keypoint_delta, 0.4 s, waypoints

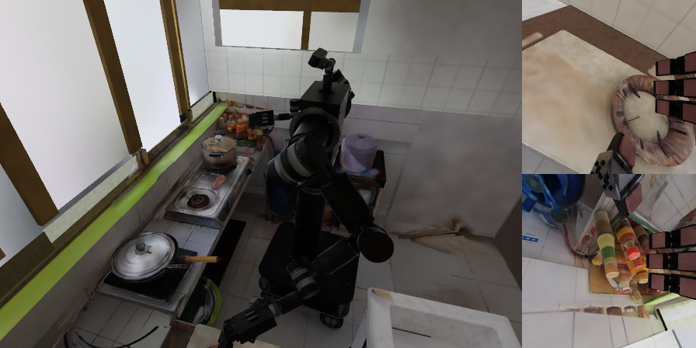R -8 968 2048, -46 88 -15, -69 -24 68, 64, tips -28 90 163, -20 156 182, -26 179 158, -24 198 130. L -53 1091 487, -55 78 29, 39 -7 92, 82, tips -27 -96 159, -5 -184 190, -12 -204 163, -11 -222 133. Camera 1226, 0 56 83, 100 0 0

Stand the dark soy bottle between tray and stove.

R449493552546510517529521484t501500501i500500500m500500500r500500500 L519462512498500496502500504t500500500i500500500r500500500
